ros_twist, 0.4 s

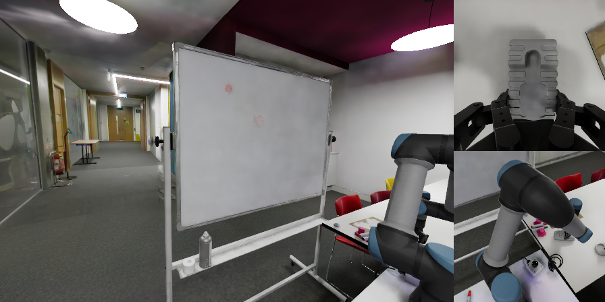R 203 -509 44, 0 1 -100, 83 -56 0, 51. Camera -96 881 654, 86 -49 -13, -49 -87 3

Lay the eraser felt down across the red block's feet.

twist: {linear: {x: 0.000, y: 0.000, z: 0.053}, angular: {x: -0.01, y: -0.01, z: 0.74}}
gripper: {position: 0.012}
